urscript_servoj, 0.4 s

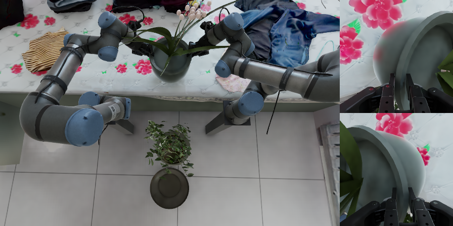R joints -35 -72 -136 -35 108 58, 281 -108 216, 0 53 -85, -1 -85 -53, 20. L joints -97 -67 -133 -66 58 -9, 282 111 215, 0 -54 -84, 1 -84 54, 20. Camera -276 8 1126, 24 -1 -97, 0 -100 1
servoj([-0.6166, -1.2564, -2.3732, -0.6157, 1.8863, 1.0203]) # right
rq_move(197) # right
servoj([-1.6867, -1.1675, -2.3250, -1.1516, 1.0133, -0.1577]) # left
rq_move(196) # left

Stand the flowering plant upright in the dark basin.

servoj([-0.6157, -1.2348, -2.3373, -0.6529, 1.8917, 1.0189]) # right
rq_move(255) # right
servoj([-1.6859, -1.1493, -2.2895, -1.1958, 1.0016, -0.1552]) # left
rq_move(254) # left
